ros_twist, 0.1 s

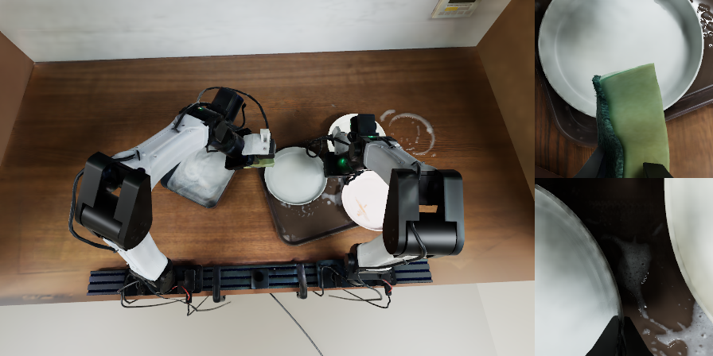R 292 -206 30, 20 33 -92, 10 -94 -32, 3. L 291 -3 106, -6 -55 -83, -100 9 2, 18. Camera -44 -24 843, 36 -1 -93, -4 -100 -1

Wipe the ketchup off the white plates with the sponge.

right_twist: {linear: {x: 0.000, y: 0.000, z: 0.000}, angular: {x: 0.00, y: 0.00, z: 0.00}}
right_gripper: {position: 0.000}
left_twist: {linear: {x: 0.003, y: 0.001, z: -0.005}, angular: {x: 0.00, y: 0.00, z: 0.00}}
left_gripper: {position: 0.011}
